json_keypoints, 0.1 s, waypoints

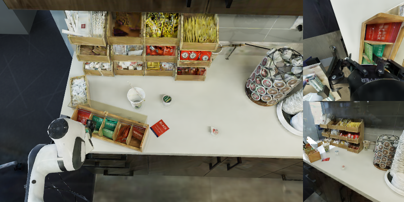R 432 421 67, 23 -5 -97, 96 -17 23, 80. Camera 126 120 1112, 45 4 -89, 10 -100 1
{"arm": {"points": [404.9, 427.8, 184.2, 384.0, 430.0, 55.9, 479.8, 412.9, 79.1]}}

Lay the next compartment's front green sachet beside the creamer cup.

{"arm": {"points": [407.7, 431.5, 189.8, 415.4, 429.7, 67.4, 463.5, 419.8, 81.2]}}
